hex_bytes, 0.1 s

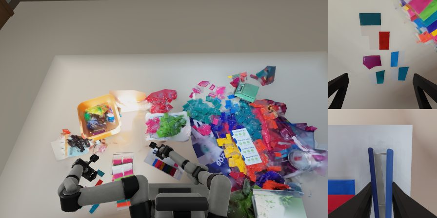R -58 1442 533, -32 93 18, 47 -1 88, 24. L -497 1261 330, 1 100 0, 86 -1 -50, 83. Camera 1465, -1 83 55, 100 2 0

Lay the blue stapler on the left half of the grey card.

803807803800800800CBD80080080080080080010C
